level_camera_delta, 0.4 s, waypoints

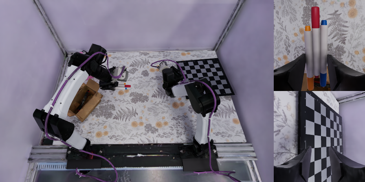R 270 874 646, 42 31 85, 53 -85 5, 34. L -120 691 447, 59 80 8, -9 16 -98, 37. Camera 958, -1 86 51, 100 1 0

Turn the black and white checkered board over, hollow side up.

R500500500500500500501 L483481452502496493497
